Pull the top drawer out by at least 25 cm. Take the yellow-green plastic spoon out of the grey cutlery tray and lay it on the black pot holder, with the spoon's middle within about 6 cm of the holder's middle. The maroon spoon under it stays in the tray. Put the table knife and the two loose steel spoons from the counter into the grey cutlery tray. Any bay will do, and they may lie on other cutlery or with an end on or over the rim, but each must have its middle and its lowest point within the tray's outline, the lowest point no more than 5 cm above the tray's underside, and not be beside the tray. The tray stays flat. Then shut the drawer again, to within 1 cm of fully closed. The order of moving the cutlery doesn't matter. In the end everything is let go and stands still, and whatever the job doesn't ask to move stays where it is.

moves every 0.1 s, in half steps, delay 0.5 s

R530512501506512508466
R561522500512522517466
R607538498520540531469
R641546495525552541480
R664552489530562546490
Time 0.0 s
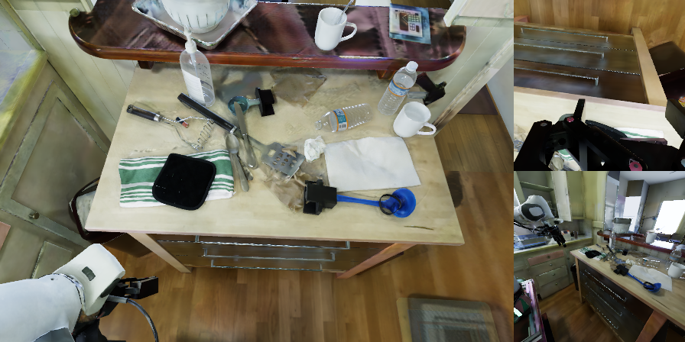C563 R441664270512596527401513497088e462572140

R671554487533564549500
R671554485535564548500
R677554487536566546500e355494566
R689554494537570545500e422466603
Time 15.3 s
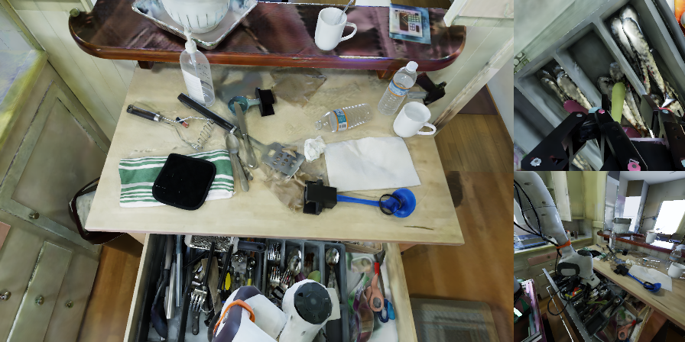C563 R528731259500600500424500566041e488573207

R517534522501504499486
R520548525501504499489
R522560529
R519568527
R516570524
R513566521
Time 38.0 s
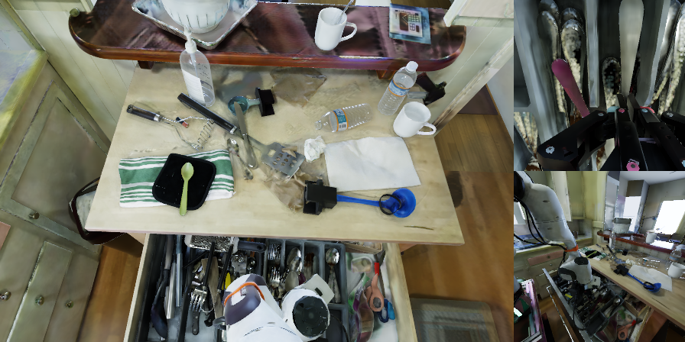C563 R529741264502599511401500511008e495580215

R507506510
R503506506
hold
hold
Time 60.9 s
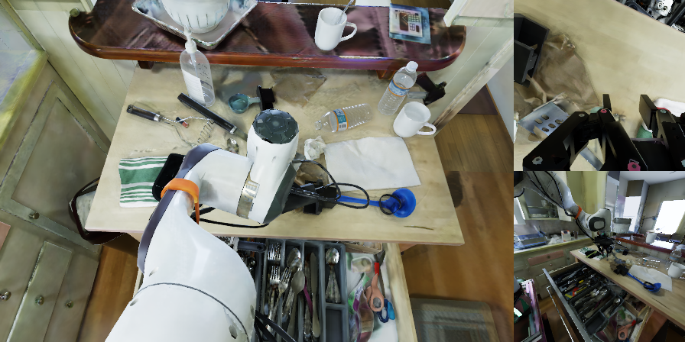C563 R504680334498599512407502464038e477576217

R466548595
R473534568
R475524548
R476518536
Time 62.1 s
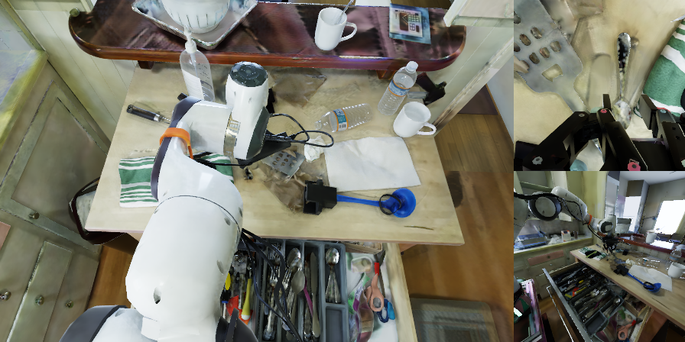C563 R492689364494599512410500455038e478597240

R501494496
R503498494
R504500493
R504500493
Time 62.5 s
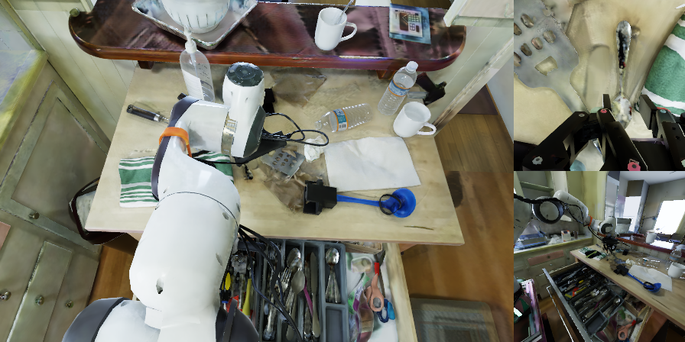C563 R491690366494599513410500456038e477599242

R501500493
R501500493
R500500494
R498500493
R500500494
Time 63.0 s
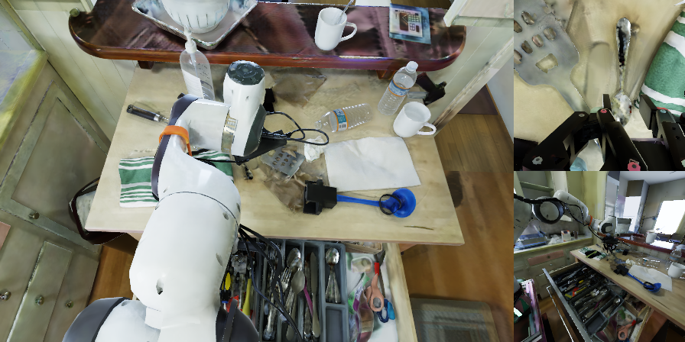C563 R491690366493599513410500456038e477599242

R500498494
R499498496
R500496497
R500496497
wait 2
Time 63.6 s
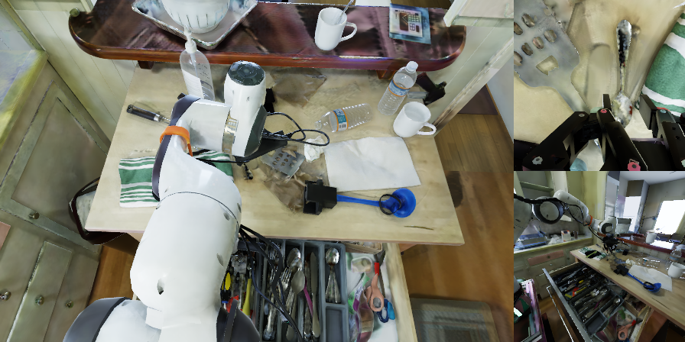C563 R491690366493599512410499456038e478599242

hold
hold
hold
hold
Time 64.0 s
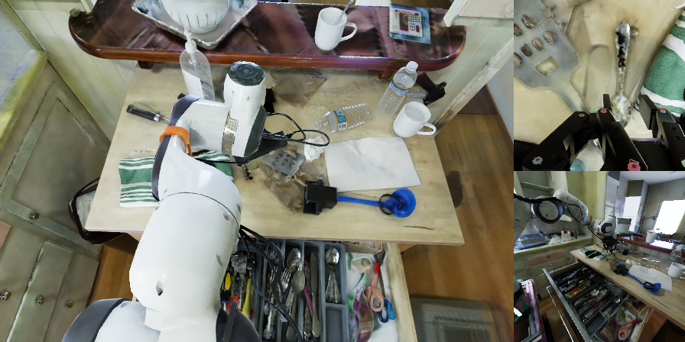C563 R491689365493599512410499456038e478598242

R497524506501492499485
R493546507501484499485
R494560509501486499489
R495568511501492499500
R495562514
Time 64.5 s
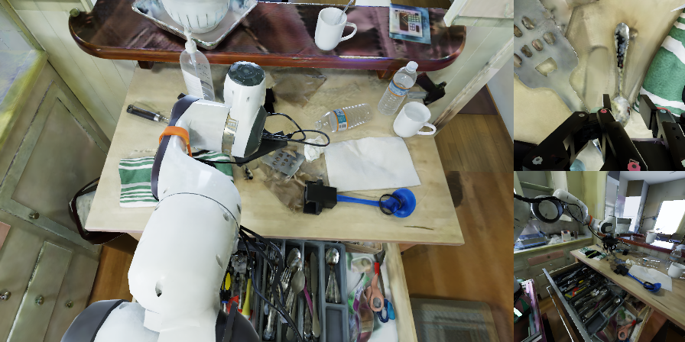C563 R491689365493599512410499456038e477598241

R493554516
R493536516
R492522517
R492512517
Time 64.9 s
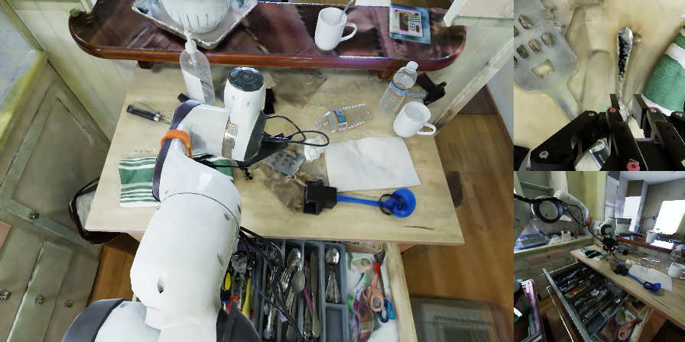C563 R491695364493599511413500451023e478599242

R493508516
R493508516501498501477
R493508516501498501477
R493508516501498501480
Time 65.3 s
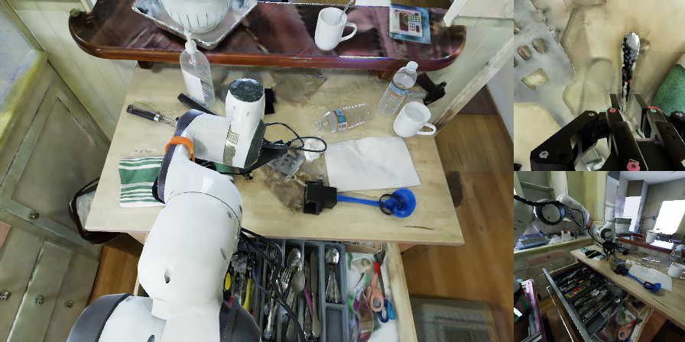C563 R491701364494599511413500450023e478601243

R497506514501500501491
R500506511501500501493
R503506508500500500493
R503506506500500500493
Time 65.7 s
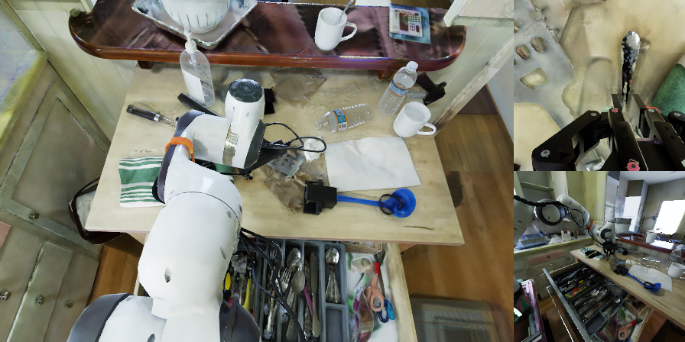C563 R491701364493599511414500450009e478601243

R501506501
R501506499
R501506496
R501506496
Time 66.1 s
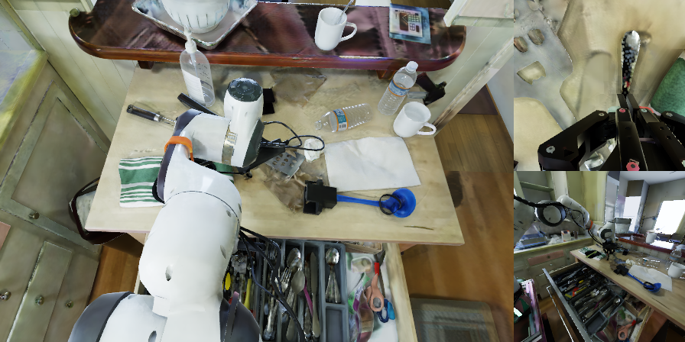C563 R490701366493599512414500449007e478602244

R501480493
R501454490
R501436490
R500418486
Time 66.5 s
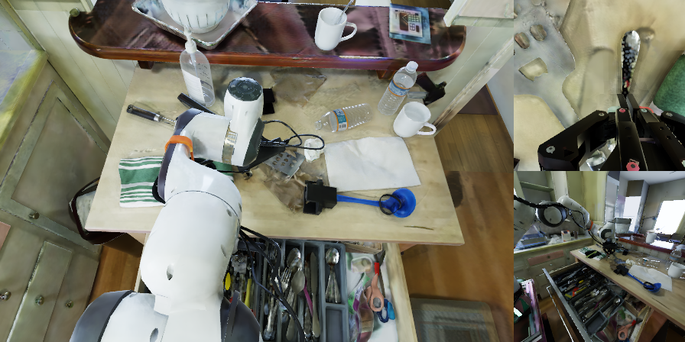C563 R490700367493599513414500450007e478602244

R500428483
R500442480
R498460479
R498472479
R498476479
R500476480
R498476482
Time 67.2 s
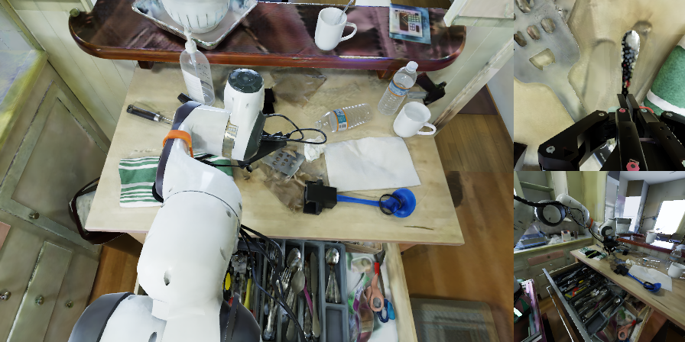C563 R490694368493599514414501449007e478601243

R501480484
R501490487
R501498490
R501506493
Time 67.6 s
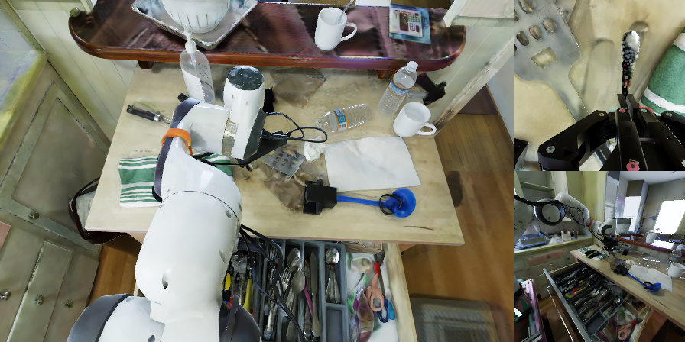C563 R490693367493599513414500449007e478600243

R501506499
R501504501
R501502504
R503500506
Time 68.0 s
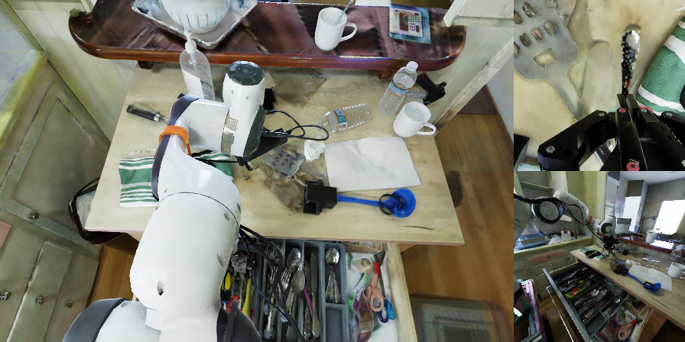C563 R490689365492599512414500449007e478599242

R502500507
R502500507
R500500506
R500500506
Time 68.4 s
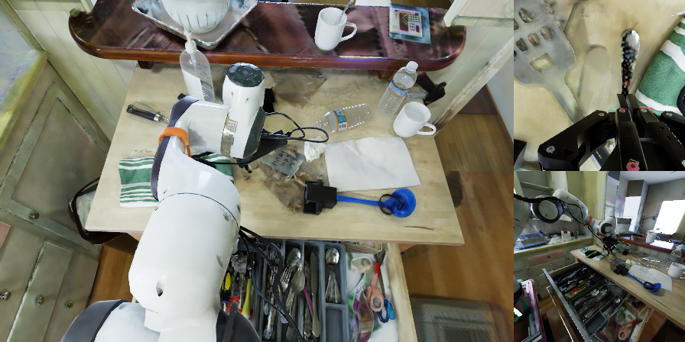C563 R490690364492599511414499449007e478598241

hold
hold
hold
hold
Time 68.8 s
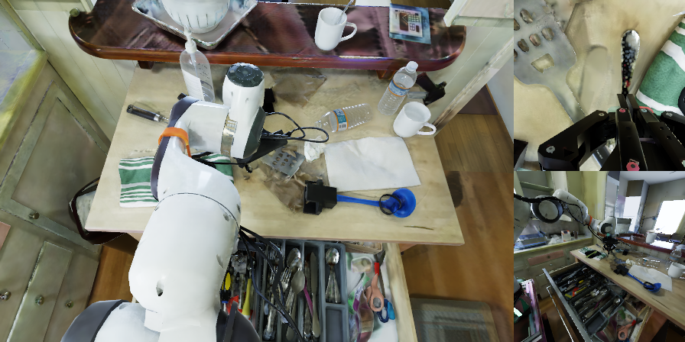C563 R490690365493599512414500449007e478598241

R508482477
R516462454
R533452406500508500493
R547446365500514500493
R555460328501522501493
R555474305500528503493
R549488291501530504493
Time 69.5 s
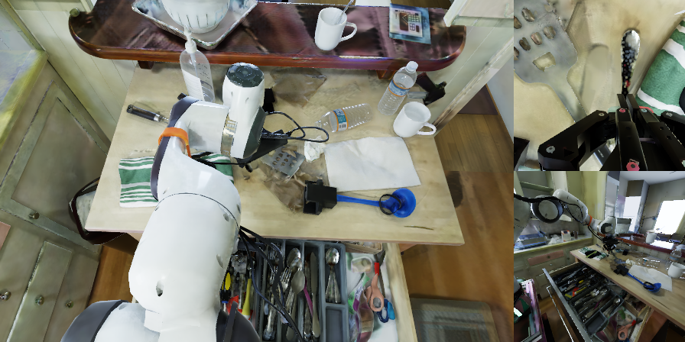C563 R491689364493599512414500450007e478595239

R545496287501532504493
R542496290503534506493
R542496293504534507493
R541492297506534506493
